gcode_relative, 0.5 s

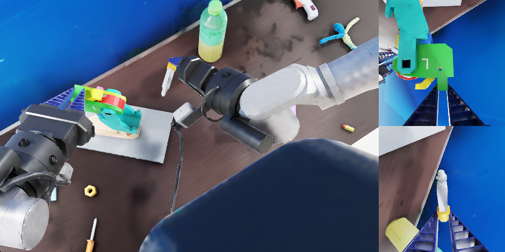R 470 -159 139, 79 26 -56, 43 41 80, 20. L 467 50 241, 61 -56 -56, 68 73 0, 16. Camera 136 6 878, 25 -15 -96, -52 -85 0

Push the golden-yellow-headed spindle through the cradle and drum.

T1 G91 G1 X17.0 Y38.9 Z34.5 A14.6 B-14.7 C0.6 S0.0
T2 G91 G1 X0.0 Y0.0 Z0.0 A0.0 B0.0 C0.0 S0.0
